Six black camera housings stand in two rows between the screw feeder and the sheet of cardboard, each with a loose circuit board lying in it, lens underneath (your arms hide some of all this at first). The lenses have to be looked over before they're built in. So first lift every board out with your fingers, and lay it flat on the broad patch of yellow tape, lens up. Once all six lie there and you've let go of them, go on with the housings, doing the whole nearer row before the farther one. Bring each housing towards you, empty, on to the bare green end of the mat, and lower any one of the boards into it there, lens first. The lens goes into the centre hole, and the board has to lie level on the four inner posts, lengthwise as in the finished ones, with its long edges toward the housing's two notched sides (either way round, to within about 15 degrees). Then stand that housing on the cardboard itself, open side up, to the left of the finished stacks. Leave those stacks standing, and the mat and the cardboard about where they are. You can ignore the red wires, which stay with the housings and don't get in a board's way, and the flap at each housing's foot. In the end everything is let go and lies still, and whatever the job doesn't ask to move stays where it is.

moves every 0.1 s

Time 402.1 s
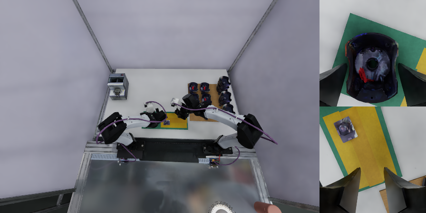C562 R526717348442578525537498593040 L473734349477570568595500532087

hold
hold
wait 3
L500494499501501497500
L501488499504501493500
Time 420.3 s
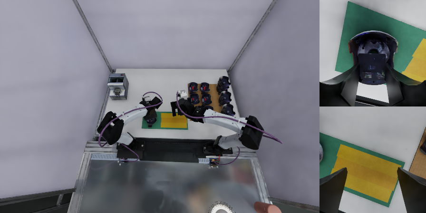C562 R525705355471564571595507531086 L473729349487592538595500532040

L500508503
L499509502498500501490
L500506501
L500504501
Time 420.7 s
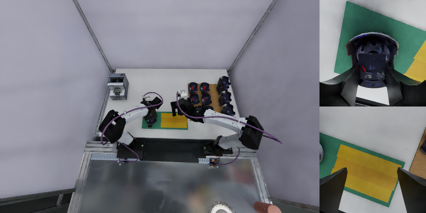C562 R524705355471564571595508531086 L473730349486592537595502532040

L500502501
hold
hold
hold
L500505501498500500490
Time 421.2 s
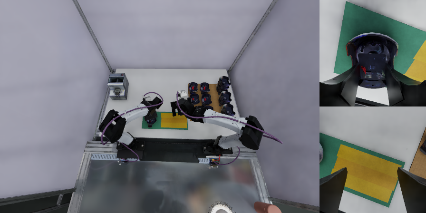C562 R524705355471564571595508531086 L473731349486592537595502531040

L500508501497500502490
L500510500496500502490
L501508501497500502490
L502503501
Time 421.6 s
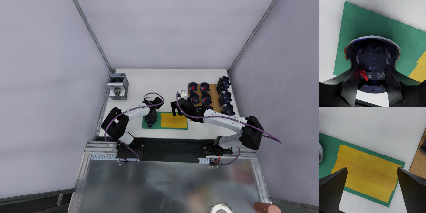C562 R524705355471564571595508531086 L473733349483593534595506531040

hold
hold
hold
L500501499499500500514
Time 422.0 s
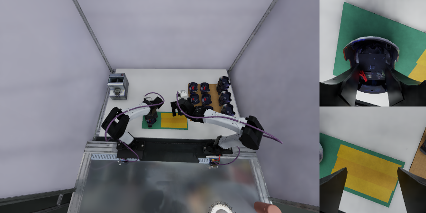C562 R524705355471564571595508531086 L473733349483593534595506531040

L500501499499500500510
L500501499499500500509
hold
hold
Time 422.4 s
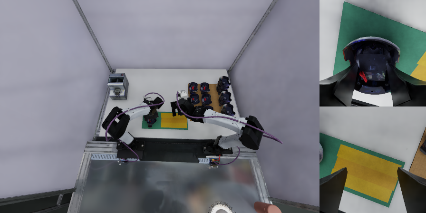C562 R524705355471564571595508531086 L473734349483593533595506531050

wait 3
L500493500502500497500
L500486500505500495500
L498475499509500492500
L497466496512500490500
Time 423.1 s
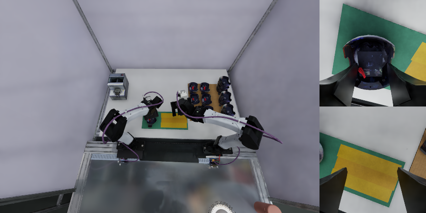C562 R524705355471564571595508531086 L475729350489591539595498531050

L493460493508500493500
L488460489502501498500
L469472494496502503509
L454477504494503504509
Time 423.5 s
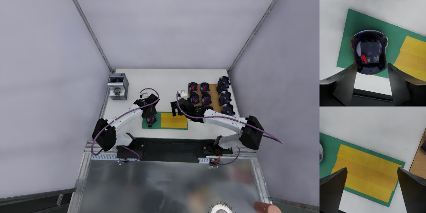C562 R524705355471564571595508531086 L471717351494589545594491532055

R491501500 L435486509493503506517
R482503500 L427491510492505507511
R460507498501501500500 L429493510493508507517
R442510499 L433494511493509506511
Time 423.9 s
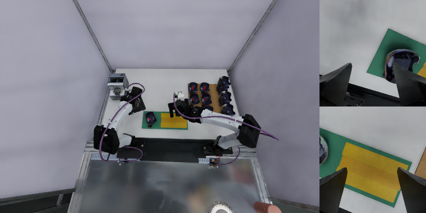C562 R518707353470565569594508534086 L448714356486592538592498538074

R428512498502503499500 L445495509494510505513
R422512499503504500500 L455496509495510504507
R423510501503506501500 L470499506495509503507
R426511501503506500500 L479500505496508502500
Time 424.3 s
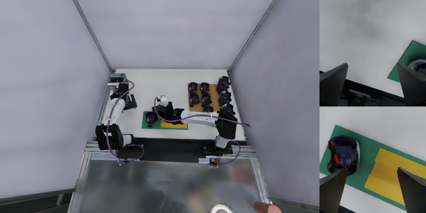C562 R490712350467565568593509537086 L432713358483593534593504536085

R440516501502506499500 L487499504498506501500
R452520502502506498500 L492499503499505501500
R473522502502505497500 L497500501499504500500
R485521504502505496500
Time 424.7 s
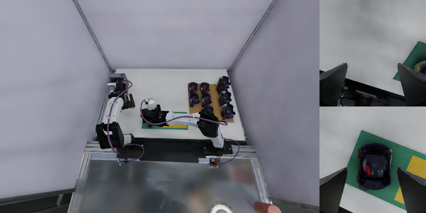C562 R473718348466565569593510536086 L429712359483593533594505533086

R495515505502505496500
R497509506503504497500
R501505506503504497500
R504503506503503497500
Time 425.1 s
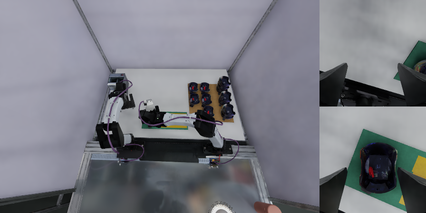C562 R471720348468565569593510535086 L430712359484593533595505531086

R504503506503503497500
R504502506503503497500
R504503506503503497500
R504503506503503497500
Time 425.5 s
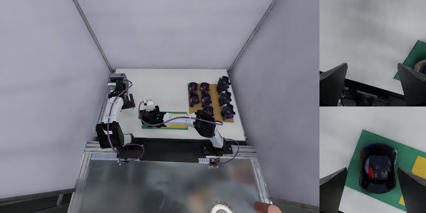C562 R471720348468564570594509534086 L430712359485593533595505531086

R503503505502503497500
R503502503501502498500
R502501502
R503500500
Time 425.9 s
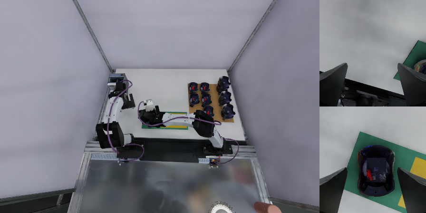C562 R471721349471564571594507532086 L430712359485593533595505531086

hold
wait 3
R501506499500500499500
R503512497499500498500
R503519497499500496500
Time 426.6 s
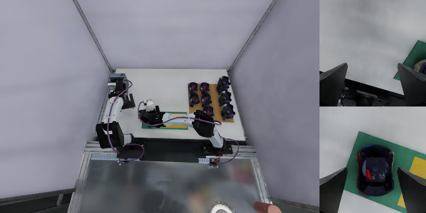C562 R472721349471564571594507532086 L430712359485593533595505531086

R503527497498500495500
R503533497498500493500
R503535497498499493500
R502530498498499494500
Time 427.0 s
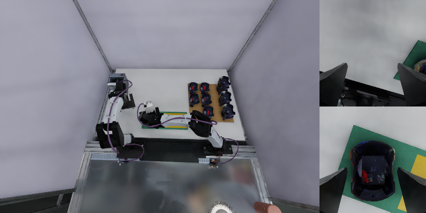C562 R473729349475567570595502532086 L430712359485593533595505531086

R500523498498499495500
R500517498499499497500
R499512499
R498507499
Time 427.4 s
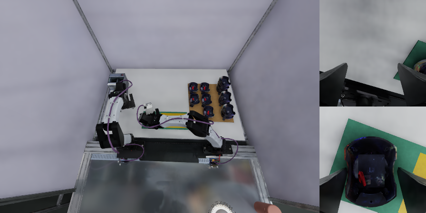C562 R473733349478568570595499532086 L430712359485593533595505531086

R498504499
R498504499
R497504499
R498504499
R498504499
R498503499
R498502499
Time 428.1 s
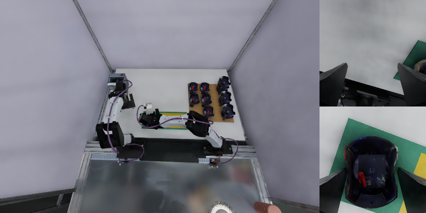C562 R473734349477568570595499532086 L430712359485593533595505531086

R498501499
hold
hold
hold
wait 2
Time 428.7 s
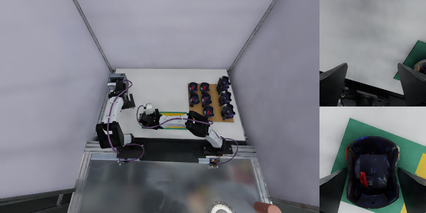C562 R473734349477568570595499532086 L430712359485593533595505531086

R500501500499500499477
R500501500499500499477
R500500499500500499483
R500500500500500500489
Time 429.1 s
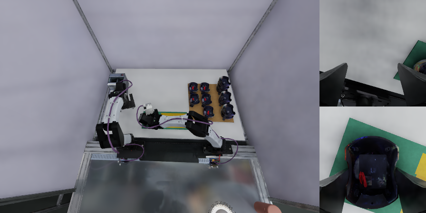C562 R473734349477568570595499532076 L430712359485593533595505531086

R500500500499500500489
R500500500499500500489
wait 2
R502493499499500499490
R504485498499500498490
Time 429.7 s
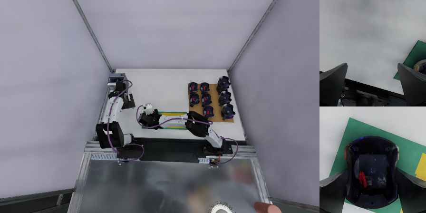C562 R473734348478569569595498532076 L430712359485593533595505531086

R504469498
R504453499
R505439501
R509428502501502503490
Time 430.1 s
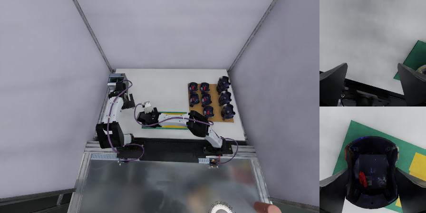C562 R473728348480570568594495532076 L430712359485593533595505531086

R532437506502504505490
R554447510503507506490
R577462512503509506490
R586474518502512505490
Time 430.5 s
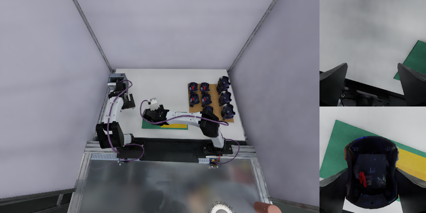C562 R488717348483571569596495529076 L430712359485593533595505531086

R586483522503512506490
R583487521503512506490
R582489517503511507490
R580488516503510507490
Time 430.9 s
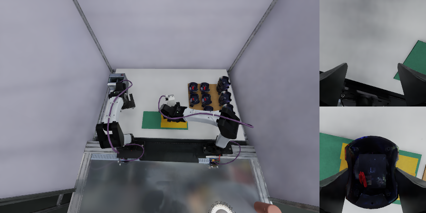C562 R515717354492571570598495516076 L430712359485593533595505531086

R580488516504509506490
R580490516504509505490
R580493516504508504490
R580495515504507504490
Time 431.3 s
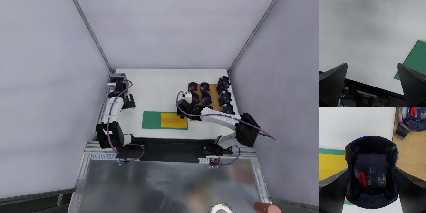C562 R541715358499571571600497504076 L430712359485593533595505531086

R571500514505506504490
R561503513506505504490
R538513510507502504490
R521521509507500505490
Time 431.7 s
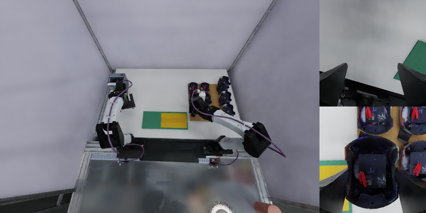C562 R561718361504570572600498496076 L430712359485593533595505531086

R507526506507499505490
R501525506508499505490
R500520507508500505490
R500517506507500504490
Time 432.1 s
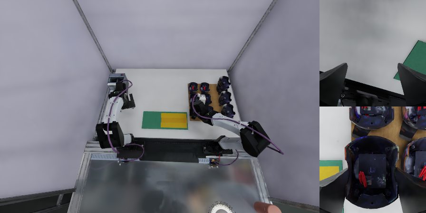C562 R562728361502569573600499497076 L430712359485593533595505531086

R500510505506500504490
R501505505505500503490
R501502504504501503490
R502501503503501502490
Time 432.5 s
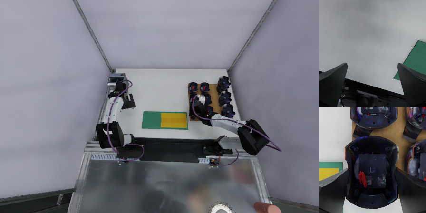C562 R562729361501567574600501498076 L430712359485593533595505531086

R503502502503501502490
R504501501503501502490
R504506501501501501490
R504512501499501499490
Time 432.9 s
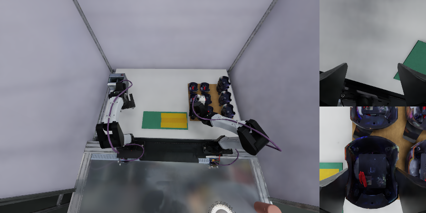C562 R562730362501567574600501498076 L430712359485593533595505531086

R503513501498501498490
R502511501
R502504502
R501498504
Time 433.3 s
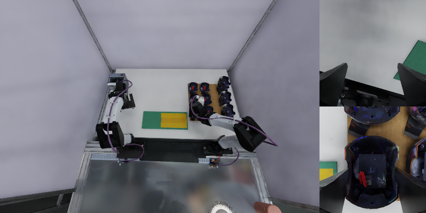C562 R562734361503570572600498498076 L430712359485593533595505531086

R501498503
R501498503
R502499502
R502499502
